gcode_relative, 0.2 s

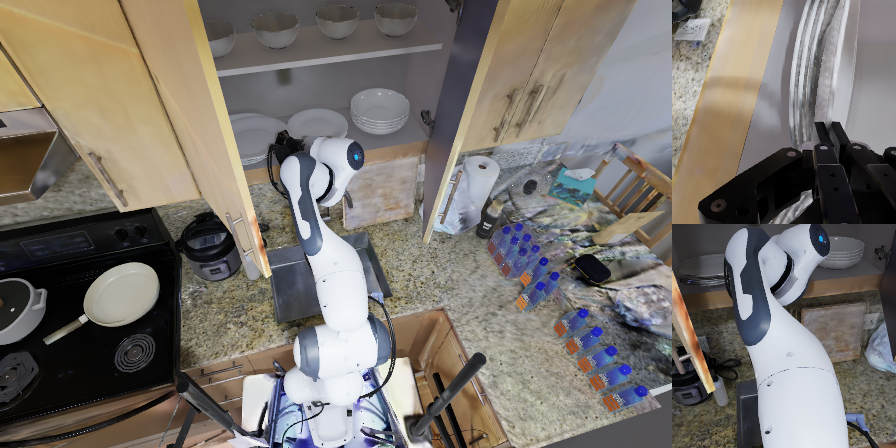R 566 67 878, 69 58 -43, 33 27 90, 5. Camera -342 21 1596, 63 -10 -77, -16 -99 0

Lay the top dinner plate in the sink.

G91 G1 X0.6 Y0.1 Z-0.3 A0.2 B-0.2 C-0.1 S26.3
